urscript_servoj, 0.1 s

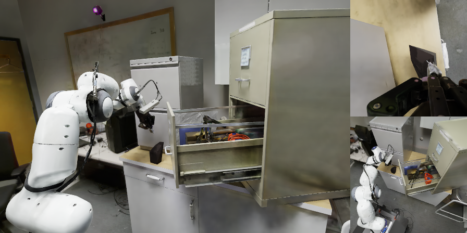R joints 15 20 9 -85 -24 112 -51, 677 196 233, 26 -24 -94, -95 11 -29, 0. Camera -169 -558 590, 81 54 -23, 55 -83 -5
servoj([0.2618, 0.3566, 0.1555, -1.4843, -0.4184, 1.9504, -0.8836])
rq_move(255)

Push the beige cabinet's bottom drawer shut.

servoj([0.3171, -0.0220, 0.1424, -1.9593, -0.6396, 2.1190, -0.4374])
